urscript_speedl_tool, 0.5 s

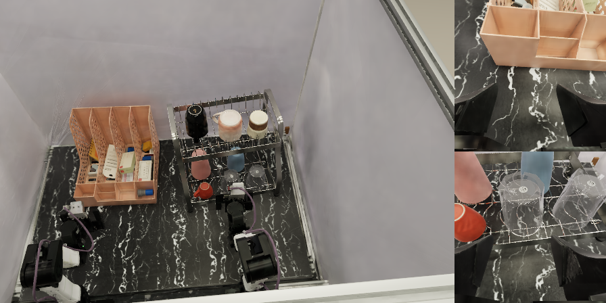R 26 1309 704, -5 20 98, 100 0 5, 89. L -555 1357 637, -7 28 96, 99 -6 9, 89. Camera 1419, 0 82 57, 100 0 0

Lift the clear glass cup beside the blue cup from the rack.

speedl(in_tool([0.001, -0.001, 0.006, -0.01, -0.01, -0.01]), a=5) # right
rq_move(0) # right
speedl(in_tool([0.000, 0.000, 0.000, 0.00, 0.00, 0.00]), a=5) # left
rq_move(0) # left
